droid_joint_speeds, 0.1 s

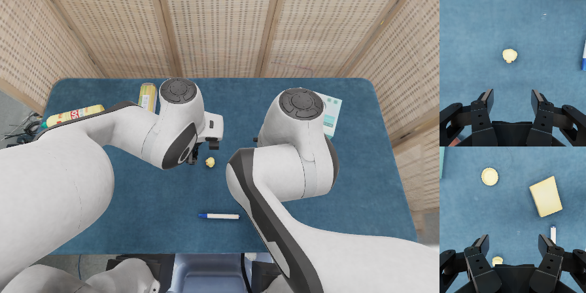R joints 7 -22 12 -154 6 131 60, 365 -125 218, -1 0 -100, -100 2 1, 66. L joints -19 -5 -3 -147 -1 142 20, 409 85 160, -1 0 -100, -100 -7 1, 51. Camera 162 -13 867, 35 3 -93, 9 -100 1

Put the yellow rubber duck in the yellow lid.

[0.02, 0.21, 0.09, 0.08, 0.00, 0.14, 0.13, 0.22, 0.04, -0.22, 0.07, -0.05, 0.01, -0.18, 0.11, 0.40]
